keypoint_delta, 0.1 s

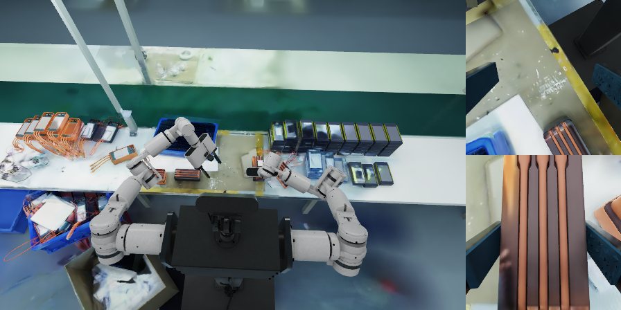R 144 1277 661, 0 87 50, 100 0 0, 67. L -102 1195 629, 42 86 -28, -55 -1 -84, 94. Camera 1349, 0 86 51, 100 0 0

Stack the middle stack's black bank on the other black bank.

R500500500541500500460500500 L514490497488502496502501498
